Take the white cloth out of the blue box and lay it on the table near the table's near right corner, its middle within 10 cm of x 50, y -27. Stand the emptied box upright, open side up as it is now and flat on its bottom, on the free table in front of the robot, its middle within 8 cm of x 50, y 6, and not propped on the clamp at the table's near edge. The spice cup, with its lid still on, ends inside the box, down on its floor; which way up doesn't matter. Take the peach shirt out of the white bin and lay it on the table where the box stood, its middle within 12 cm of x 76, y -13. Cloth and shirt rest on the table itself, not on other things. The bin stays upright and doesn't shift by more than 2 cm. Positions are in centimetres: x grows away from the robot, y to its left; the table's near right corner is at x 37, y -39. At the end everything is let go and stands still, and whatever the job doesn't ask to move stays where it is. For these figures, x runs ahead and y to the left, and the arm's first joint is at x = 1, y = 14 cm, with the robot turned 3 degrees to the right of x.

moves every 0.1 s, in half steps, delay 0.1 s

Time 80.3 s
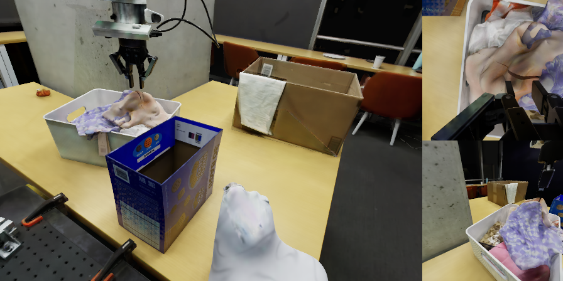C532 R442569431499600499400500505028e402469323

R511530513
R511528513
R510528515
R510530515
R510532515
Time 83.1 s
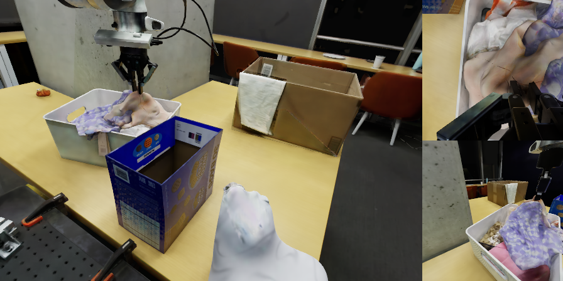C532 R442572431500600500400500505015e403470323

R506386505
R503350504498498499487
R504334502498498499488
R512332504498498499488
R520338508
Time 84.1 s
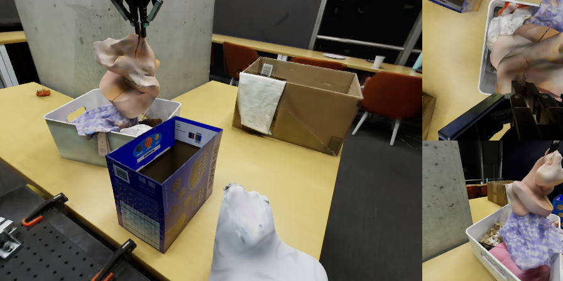C532 R450530431502600505400502505012e402466317

R586504529505498494490
R600508534508496493490
R585506536508496493490
R591510534511496492490
R593510533512496490490
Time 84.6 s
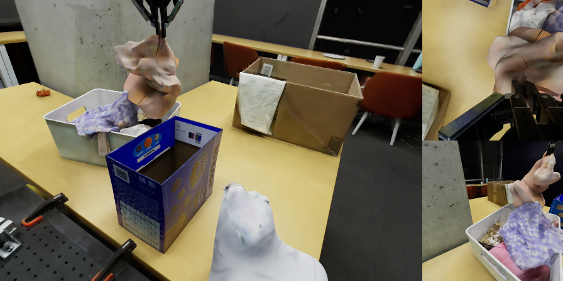C532 R465530432505600508400505506012e407468319

R602512529514496491490
R585510527511498492490
R586516521510498494490
R589520515510496494490
R595524512510496494490
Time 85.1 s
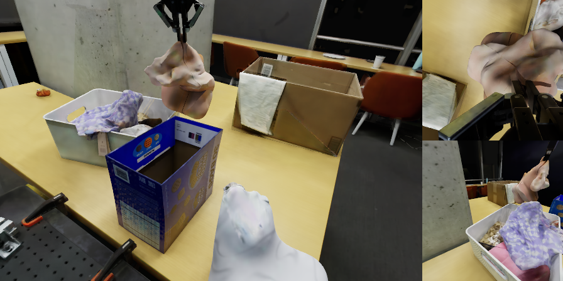C532 R480533432509599514401508506012e411470320

R579520512509496496490
R580524506506496497490
R581528500504496497490
R590532496
R577526500
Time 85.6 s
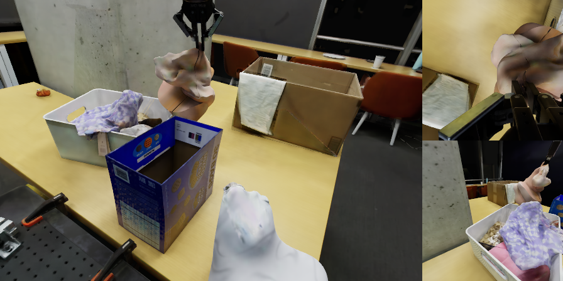C532 R493537428510598516401509506012e416473320

R577530495
R576534493504496497490
R583540485504496497490
R568532491
R570536487
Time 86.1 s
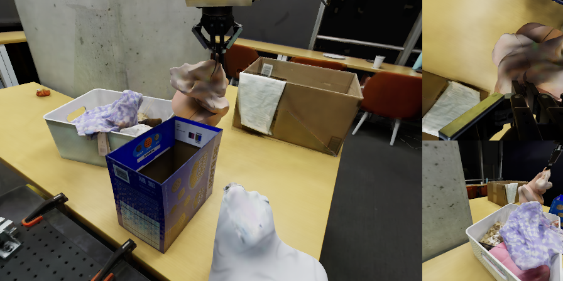C532 R505543422510598516401509507012e421475320

R571540485504496497490
R578546480504496497490
R566538485
R567544483
R566550483
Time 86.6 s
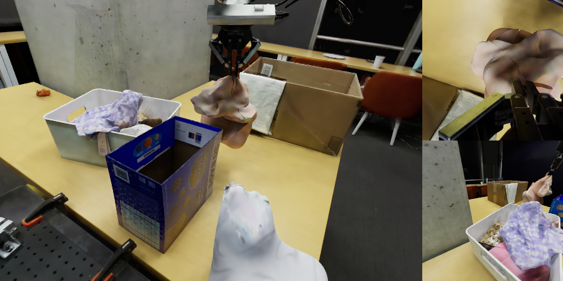C532 R516550415510598517401508507012e426478319

R571556481502496496490
R559548486
R559554486499496497490
R561560487498496499490
R567566483496496500490
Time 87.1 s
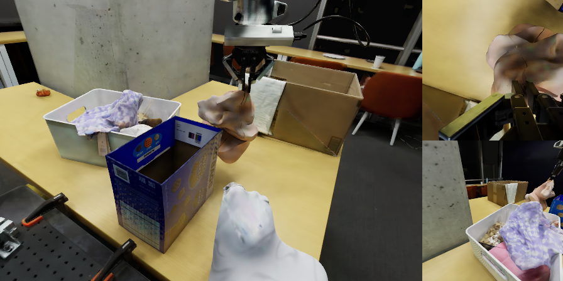C532 R525559409509598515401508507012e430482319

R560554493
R557562494496496500490
R555568495495496502490
R557578491494496503490
R548564494494496503490
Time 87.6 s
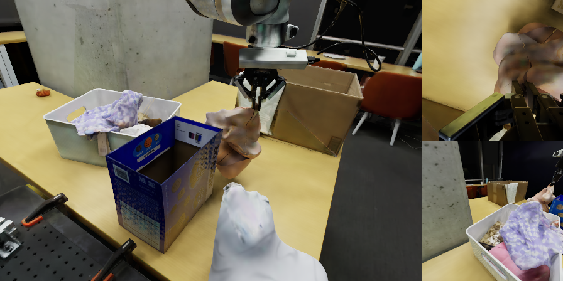C532 R533571404507599512400507507011e436489321

R548570494494496503490
R546574495492494503490
R547584493491494504490
R540570496492494503490
R537576499492496503490
